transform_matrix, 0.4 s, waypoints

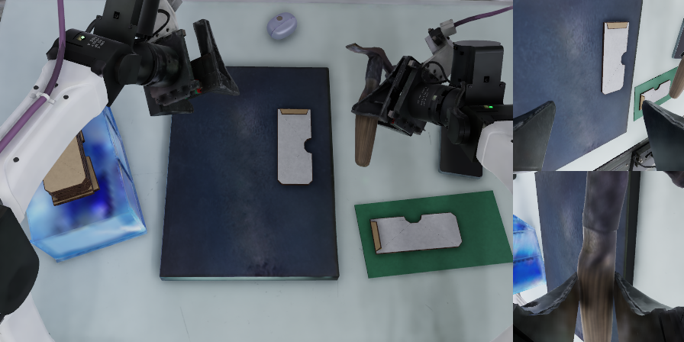R 427 -169 129, 55 59 -59, 0 -70 -71, 31. L 421 85 176, 41 -50 -76, 3 -82 56, 84. Camera -4 2 880, 39 1 -92, 2 -100 0
right matrix: 0.832 0.000 0.555 0.427 -0.394 -0.704 0.591 -0.169 0.391 -0.710 -0.586 0.129; gripper: 0.031
left matrix: 0.911 0.034 0.412 0.421 0.258 -0.825 -0.503 0.085 0.323 0.564 -0.760 0.176; gripper: 0.084

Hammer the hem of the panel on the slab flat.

right matrix: 0.889 0.016 0.458 0.434 -0.157 -0.928 0.337 -0.194 0.430 -0.372 -0.823 0.093; gripper: 0.018
left matrix: 0.908 0.031 0.418 0.421 0.257 -0.829 -0.496 0.085 0.331 0.558 -0.761 0.175
